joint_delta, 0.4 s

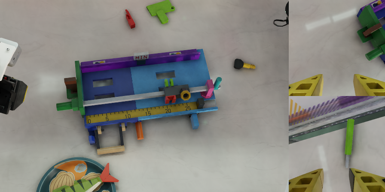R joints -9 142 132 -69 31 94, 502 -473 74, 7 -53 -85, -96 21 -21, 29. L joints -7 76 66 -50 7 11, 326 245 180, 47 -17 -86, -34 -94 0, 35. Camera 3 2 859, 40 -5 -91, -3 -100 4

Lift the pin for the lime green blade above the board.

R490587621385508545501 L500500500500500500501
